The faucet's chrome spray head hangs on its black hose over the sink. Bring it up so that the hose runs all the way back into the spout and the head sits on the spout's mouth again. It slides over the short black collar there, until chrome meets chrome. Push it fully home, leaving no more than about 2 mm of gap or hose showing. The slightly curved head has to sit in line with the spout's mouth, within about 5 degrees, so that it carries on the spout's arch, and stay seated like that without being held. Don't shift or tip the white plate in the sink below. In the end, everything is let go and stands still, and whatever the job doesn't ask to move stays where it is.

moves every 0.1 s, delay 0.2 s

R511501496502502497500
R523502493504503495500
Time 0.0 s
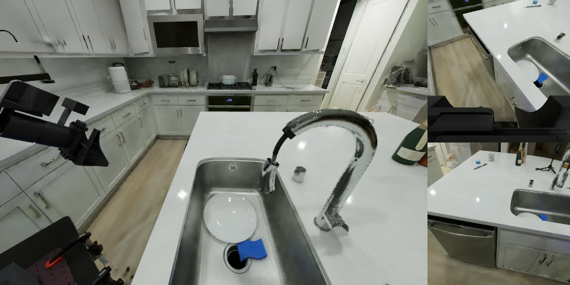C530 R410569347543567560582498443074

R540507483506506492500
R549519475505508491500
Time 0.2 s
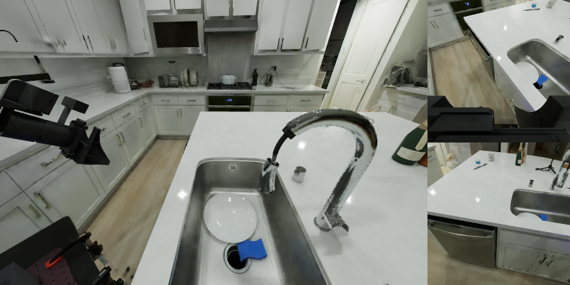C530 R413566348547562562581498441074

R557528472504508490500
R560531472504508490500
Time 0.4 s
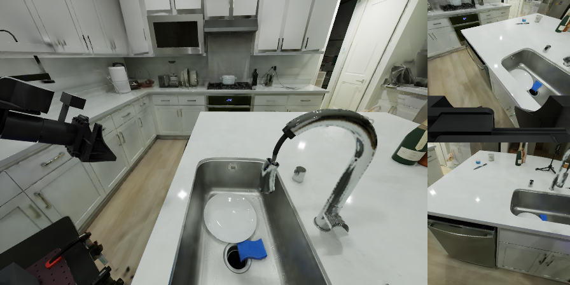C530 R426564344559550563575495434074

R561532473505508490500
R562536475505507491500
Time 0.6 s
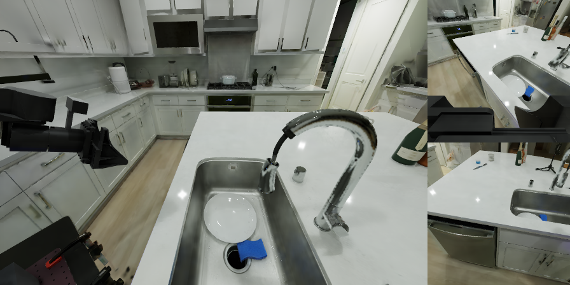C530 R439563340569537562569491428074

R562544477505507493500
R562546478505507494500
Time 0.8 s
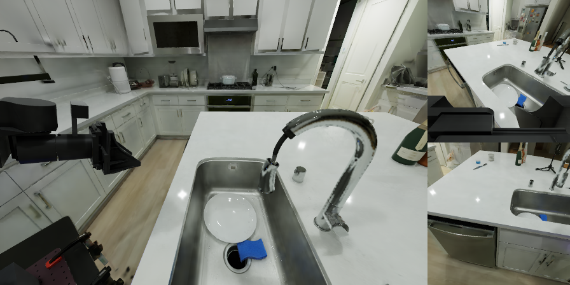C530 R448562337575527560565490424074

R562547480506507495500
R562546481507508495500
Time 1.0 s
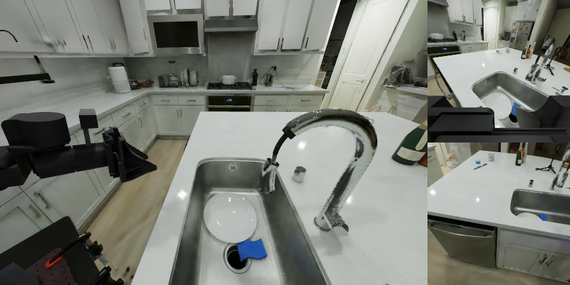C530 R461564334581515557559488420074

R563547482508509496500
R565545484509509496500
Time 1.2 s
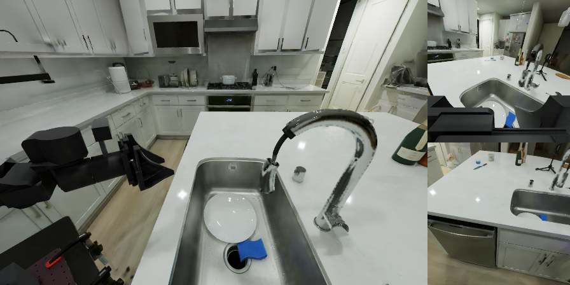C530 R476567331585501552552487416074

R570536487511510494500
R573525488513511490500
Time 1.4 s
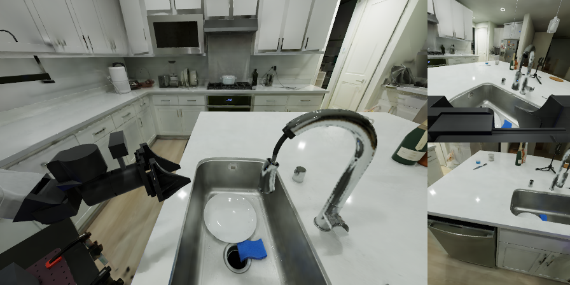C530 R487573329587493548548488413074

R571522490513511490500
R568525490512512492500
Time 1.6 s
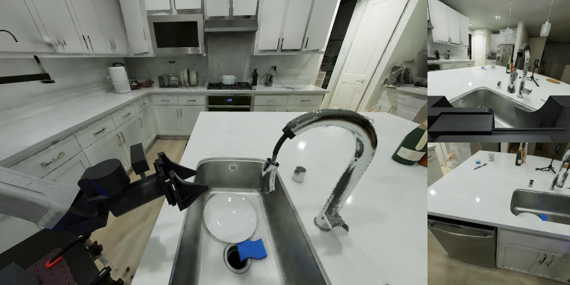C530 R496573329588484545544490411074

R558526492511511495500
R550524494510510496500
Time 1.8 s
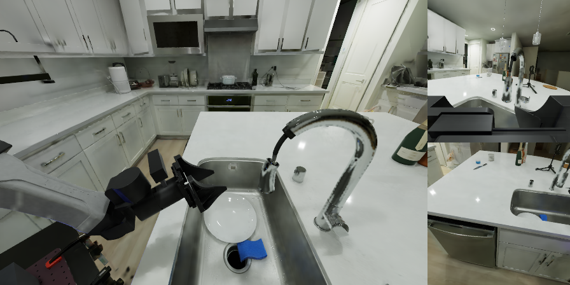C530 R508574329588473539539492408074

R537521494508508497500
R528520495506507499500
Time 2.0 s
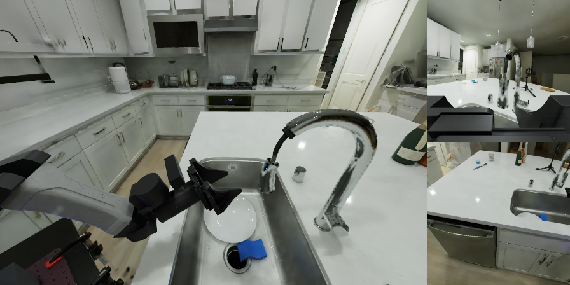C530 R518576329588466533534496406074

R517521495504505501500
R510521496502503503500
